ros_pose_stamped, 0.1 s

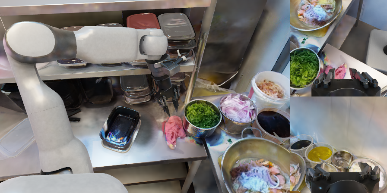R 662 -319 302, 79 21 -58, 28 -96 2, 88. L 404 357 230, 17 -34 -92, -97 -25 -8, 36. Camera 106 -73 922, 25 60 -76, 92 -39 0
right_pose: {position: {x: 0.6618, y: -0.3193, z: 0.3023}, orientation: {x: -0.878, y: -0.131, z: -0.457, w: 0.054}}
right_gripper: {position: 0.0878}
left_pose: {position: {x: 0.4042, y: 0.3572, z: 0.2296}, orientation: {x: 0.770, y: -0.608, z: 0.175, w: 0.084}}
left_gripper: {position: 0.0359}

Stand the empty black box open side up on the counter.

left_pose: {position: {x: 0.3870, y: 0.3625, z: 0.2187}, orientation: {x: 0.732, y: -0.663, z: 0.132, w: 0.085}}
left_gripper: {position: 0.0357}
